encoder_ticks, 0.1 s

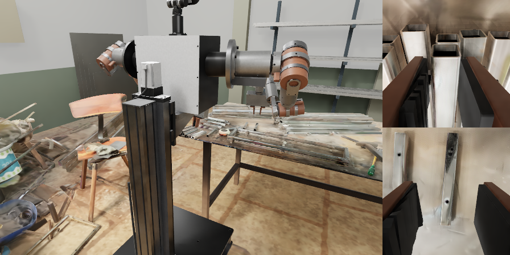R joints -48 87 81 -79 7 99 10, 612 -182 117, 35 7 -93, 20 -98 0, 31. L joints -123 -92 144 -90 -39 114 -62, 373 146 43, -20 5 -98, -25 -97 0, 16. Camera -874 -528 557, 81 46 -35, 49 -87 0
1497,3036,2971,1145,2133,3172,2157,31,643,1007,3689,1023,1601,3349,1343,16

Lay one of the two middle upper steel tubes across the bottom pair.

1505,2998,2970,1145,2229,3173,2006,31,621,997,3672,1012,1584,3380,1317,0
